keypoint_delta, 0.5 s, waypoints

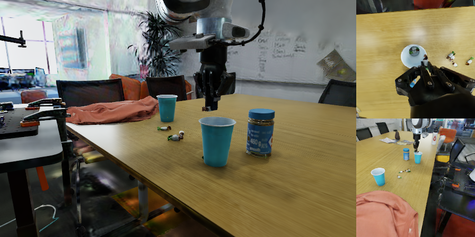R 92 112 635, 0 100 1, -59 -1 81, 16. Camera 267, 0 23 97, 100 0 0

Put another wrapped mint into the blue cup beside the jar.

R504491470492499513508500483
